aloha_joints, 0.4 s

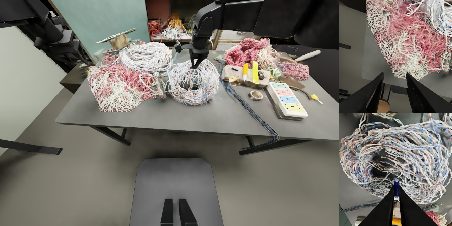R joints -93 16 108 -52 -86 56 70, 669 -102 103, 0 0 -100, 100 4 0, 9. L joints 108 -59 -112 91 105 41 -71, 599 395 178, 17 2 -99, 19 -98 1, 49. Torso joints 140. Base. Camera 219 27 396, 51 1 -86, -1 -100 -1
[1.893, -1.024, -1.959, 1.589, 1.841, 0.707, -1.245, 0.49, -1.631, 0.277, 1.888, -0.908, -1.507, 0.979, 1.213, 0.09, 0.140, 0.000, 0.000, 0.000]

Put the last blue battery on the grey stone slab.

[1.893, -1.024, -1.959, 1.589, 1.841, 0.707, -1.245, 0.50, -1.638, 0.387, 1.905, -0.941, -1.559, 0.873, 1.244, 0.05, 0.140, 0.000, 0.000, 0.000]
